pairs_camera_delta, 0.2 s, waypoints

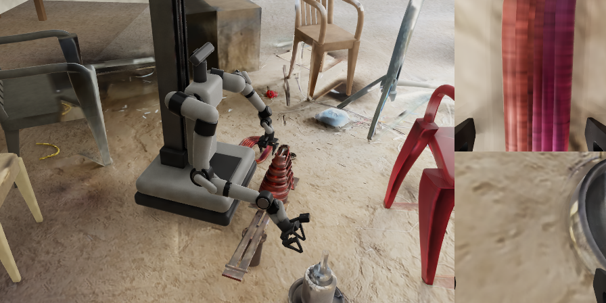R 309 384 1660, 65 76 9, -29 35 -89, 89. L 240 4 2402, -7 89 45, -91 -24 34, 71. Base. Camera 1372, 0 -83 -56

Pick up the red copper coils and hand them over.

R: position x=+0 y=+0 z=+0 rotation rx=+0.0 ry=+0.0 rz=+0.1 | L: position x=+0 y=+0 z=+0 rotation rx=-0.1 ry=+0.1 rz=+0.1 grip=+1 | base forward=+0 left=+0 turn_left=+0.0
